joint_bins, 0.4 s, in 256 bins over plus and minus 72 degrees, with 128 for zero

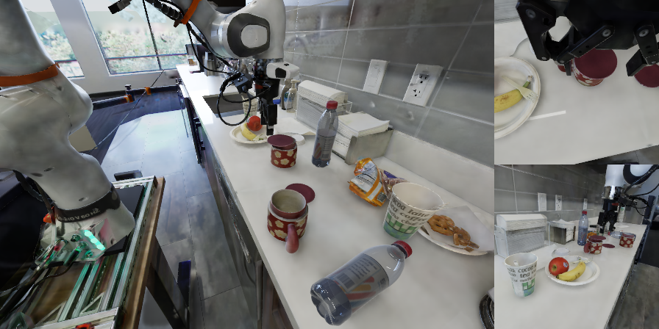R joints -5 2 21 -129 -2 132 21, 508 144 138, -1 -1 -100, -8 -100 1, 88. Camera 316 -445 412, 17 81 -56, 97 -22 -4

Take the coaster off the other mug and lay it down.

128 135 127 125 124 137 130 255
